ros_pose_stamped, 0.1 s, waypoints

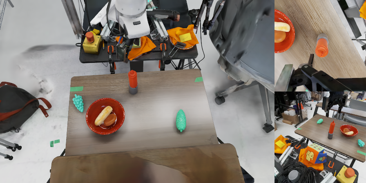R 470 -11 232, 2 -2 -100, -89 46 -3, 88. Camera 949 9 862, -45 0 -89, 1 100 0
pose: {position: {x: 0.4698, y: -0.0105, z: 0.2318}, orientation: {x: -0.518, y: 0.855, z: -0.016, w: 0.003}}
gripper: {position: 0.0882}

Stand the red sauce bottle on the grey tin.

pose: {position: {x: 0.4618, y: -0.0042, z: 0.2351}, orientation: {x: -0.521, y: 0.853, z: 0.001, w: -0.003}}
gripper: {position: 0.0884}
